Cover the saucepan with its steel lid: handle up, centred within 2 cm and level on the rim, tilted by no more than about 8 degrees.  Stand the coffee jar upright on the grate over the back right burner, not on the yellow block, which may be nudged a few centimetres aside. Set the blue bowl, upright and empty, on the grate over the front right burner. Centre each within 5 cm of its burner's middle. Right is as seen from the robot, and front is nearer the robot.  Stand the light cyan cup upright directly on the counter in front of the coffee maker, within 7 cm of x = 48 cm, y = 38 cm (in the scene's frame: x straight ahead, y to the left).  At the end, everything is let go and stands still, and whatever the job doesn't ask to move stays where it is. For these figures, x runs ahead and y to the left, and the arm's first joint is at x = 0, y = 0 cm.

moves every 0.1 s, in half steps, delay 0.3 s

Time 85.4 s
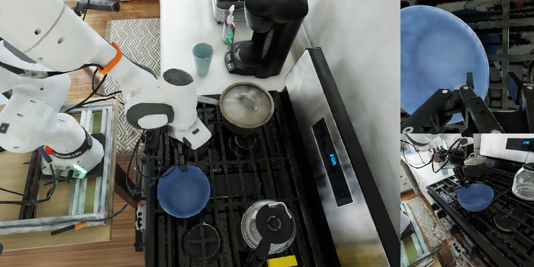C563 R488702324501597475500525597045e400560345

R502526493
R501520494
R501514494
R504510495
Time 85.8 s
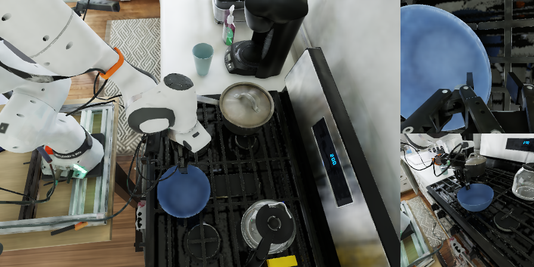C563 R488704324500597475500525597045e403560344

R504510495
R504510495
R504508495
R503506498
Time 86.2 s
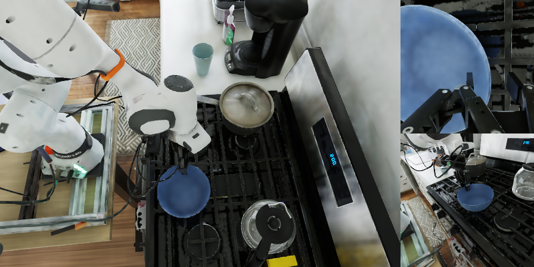C563 R488705324500597475500525597045e404561343

R503504498
R504500499
R504498499
R503498500
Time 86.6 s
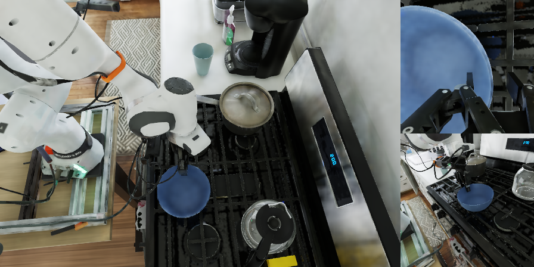C563 R487707323500597476501524597045e406561343

hold
hold
hold
hold
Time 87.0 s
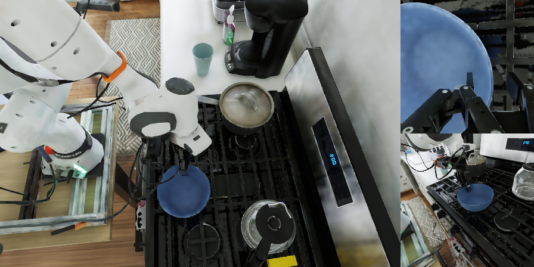C563 R488707323500597476501524597045e406561343

R499500498500500500460
R499500498500500500460
R499500498500500500460
R499500498500500500468
R499500498500500500478
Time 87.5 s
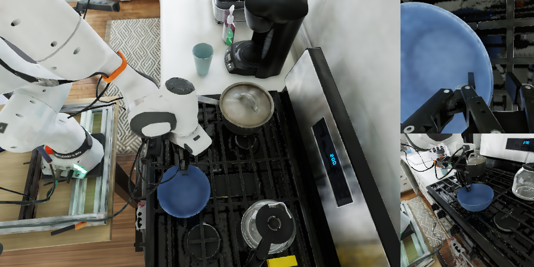C563 R488707323500597476501524597037e406561343

R499500498500500500488
R499500498500500500495
R500498500500500500495
R500498500500500500495
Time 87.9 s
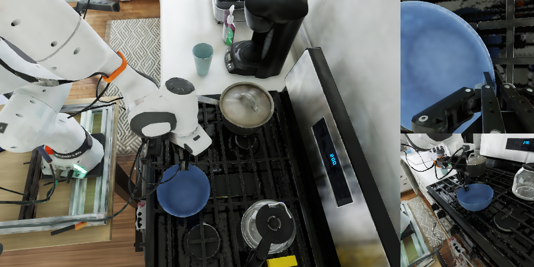C563 R488707323500597476501524597005e406561343

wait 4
R500490500
R500482500
R500476500
R497468500
R496472501
R491478502
R491484504
R489490506
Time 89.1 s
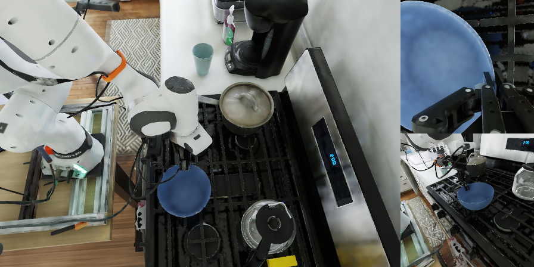C563 R489705323501597475501525597005e405561343

R489492506
R489492506
R492492506
R495492506
